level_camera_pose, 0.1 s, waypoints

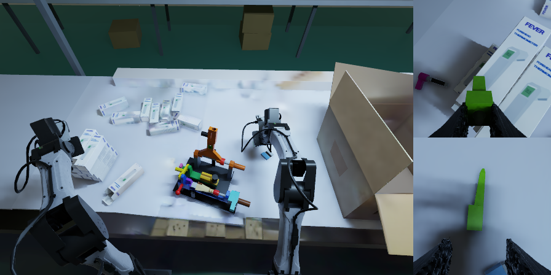R 247 800 621, -3 87 50, 99 -2 11, 45. L -515 638 460, -41 71 57, 86 10 50, 19. Camera 872, -1 78 62, 100 1 0
R562700405497587550599498511045 L371660365459571557586510550019

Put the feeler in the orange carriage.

R562700405496586550599498511045 L378647372454555570587513547000
